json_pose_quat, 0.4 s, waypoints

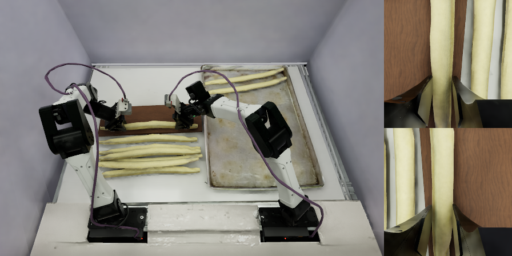R 382 104 39, 1 79 -61, 100 -3 -2, 28. L 373 328 42, 7 -68 -73, -99 -13 3, 27. Camera -109 45 859, 50 -1 -87, -1 -100 1
{"right": {"position": [0.382, 0.104, 0.039], "rotation": [0.314, -0.647, -0.622, -0.309], "gripper": 0.028}, "left": {"position": [0.373, 0.328, 0.042], "rotation": [0.252, 0.703, -0.610, 0.266], "gripper": 0.027}}

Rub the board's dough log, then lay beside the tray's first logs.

{"right": {"position": [0.390, 0.104, 0.044], "rotation": [0.312, -0.639, -0.625, -0.322], "gripper": 0.043}, "left": {"position": [0.376, 0.329, 0.041], "rotation": [0.243, 0.697, -0.616, 0.277], "gripper": 0.043}}
